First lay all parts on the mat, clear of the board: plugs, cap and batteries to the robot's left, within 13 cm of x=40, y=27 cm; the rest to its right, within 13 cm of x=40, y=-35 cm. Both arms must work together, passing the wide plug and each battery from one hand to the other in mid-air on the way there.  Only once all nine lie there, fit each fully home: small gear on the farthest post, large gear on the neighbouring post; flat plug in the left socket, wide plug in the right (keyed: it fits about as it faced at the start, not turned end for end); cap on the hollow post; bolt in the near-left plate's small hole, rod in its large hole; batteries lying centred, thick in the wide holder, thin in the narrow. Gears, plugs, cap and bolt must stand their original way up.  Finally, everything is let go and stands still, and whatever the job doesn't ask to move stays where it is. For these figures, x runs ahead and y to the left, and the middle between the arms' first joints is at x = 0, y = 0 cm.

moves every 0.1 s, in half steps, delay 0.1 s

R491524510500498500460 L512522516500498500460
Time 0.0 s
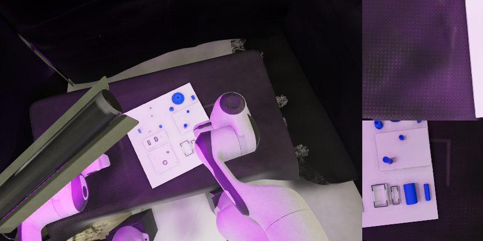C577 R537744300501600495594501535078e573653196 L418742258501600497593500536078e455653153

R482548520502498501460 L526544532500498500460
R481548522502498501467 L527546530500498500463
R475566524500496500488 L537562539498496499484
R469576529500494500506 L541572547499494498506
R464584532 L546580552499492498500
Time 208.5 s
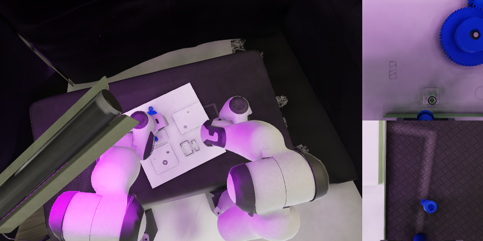C577 R552797317500600501589500546027e555652253 L465801303500600500589500546013e455662229

R500504506 L501498498
R498502508 L499498498
R496500505 L499498498
L499498498
L499498498
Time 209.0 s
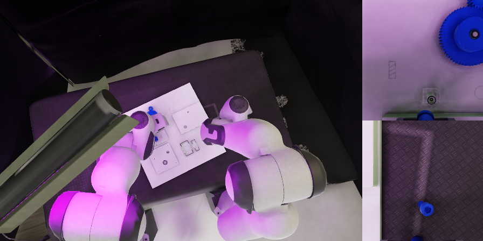C577 R552797318500600501589500546027e554653254 L465801303500600500589500546013e455662229

L499498498
L499498498
L499498498
L499498498
L499498498
L499498498
L499498498
L499498498
L501498498
hold
R501510513 L502502507
R501522527 L503508518
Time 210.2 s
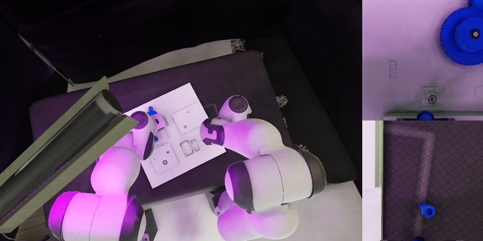C577 R552797318500600501589500545027e554653255 L465800303500600500589500546013e455662229

R500540529 L505514520
R499552525 L505518520
R501556517 L505522520
R504546514 L503524518
R503538511 L503524518
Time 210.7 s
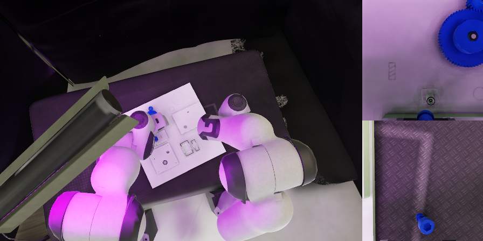C577 R552804320500600499590501545027e551656261 L465800303500600500589499546013e455662229

R503530513 L503524518
R501528513 L503524518
R501524511 L503522518
R501518511 L503522518
R502512509 L505520518
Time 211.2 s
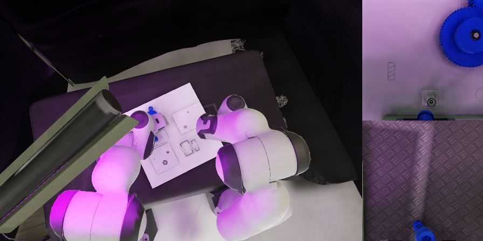C577 R552808321500600499589500545027e550659266 L465801303500600500589500546013e455663230

R501508511 L505518518
R499506510 L505518518
R500504508 L503520518
R500504506 L504522516
R501504504 L503518511
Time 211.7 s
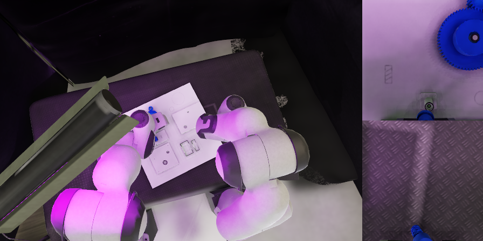C577 R552808322500600500589500545027e550660267 L466803305500600500589500546013e455664231

L502512507
L503506505
L501504504
L501504504
L501506502
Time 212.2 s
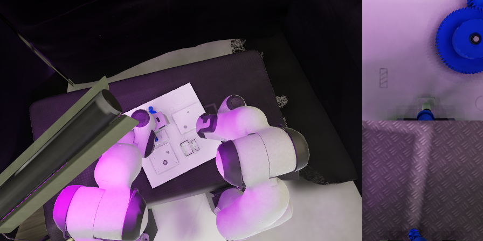C577 R552809322500600500589500546027e550660268 L466804305500600500589500546013e456665233

L501506502
L500504500
L500504500
hold
hold
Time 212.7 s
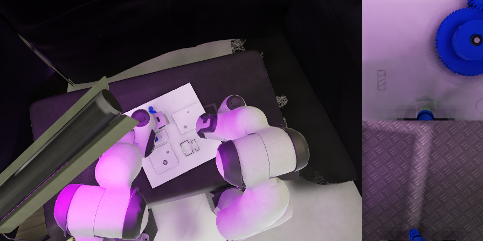C577 R552809322500600500589500546027e550660268 L466805306500600500589500546013e456666233

hold
L500502500
L500504500
L500506500
L500506500
L500504500
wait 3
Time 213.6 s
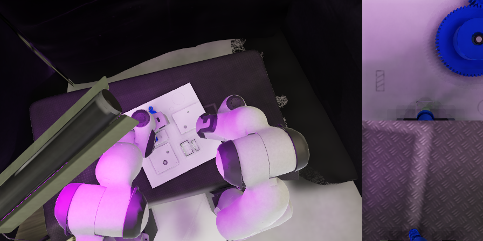C577 R552809322500600500589500546027e550660268 L466806306500600500589500546013e456666234

hold
L501502498
L501504498
L501504498
L500506500
L500506500
L500506500
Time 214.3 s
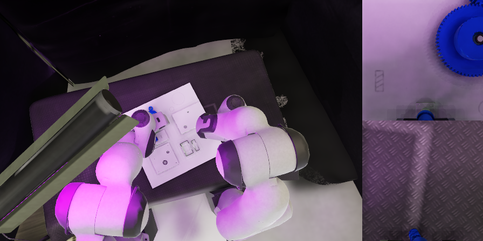C577 R552809322500600500589500546027e550660268 L466806306500600500589500546013e456666234

L500506500
L500506500
L500506500
L500508500
L500508500
L500508500
L500508500
L500508500
L500508500
L500508500
L500508500
L500508500
R502498499500500500473 L500502500
R502498499500500500473 L500498500
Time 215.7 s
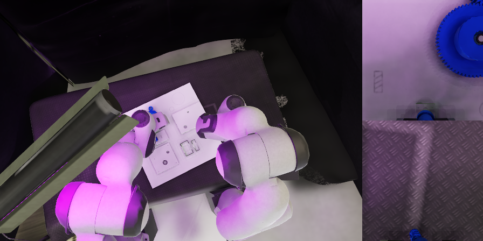C577 R552809322500600500589500546013e550660268 L466807306500600500589500546013e456667235

R501498498500500500487 L500498500500500500514
R501500498500500500487 L500498500500500500510
R501500498500500500487 L500498500500500500510
hold
L500494500
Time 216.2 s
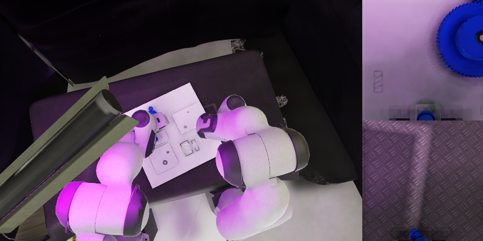C577 R552809322500600501589500546013e550660268 L466807306500600500589500546021e456667235

L500494500
L500494500
L501494498
L501494498
L501494498
R500480500 L501492498
R500458500 L501490498
R493428496 L499470498
R486406490 L499450496
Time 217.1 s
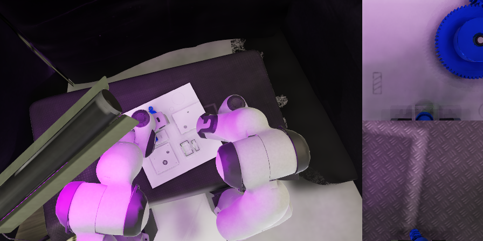C577 R553805323500600502589499546013e551658263 L466806306501600501589499546021e456666234

R462410471 L486440484498500499505
R443422453 L474438468496500501505
R432440439 L461442454
R425460433 L445458437
R425474433 L434470425
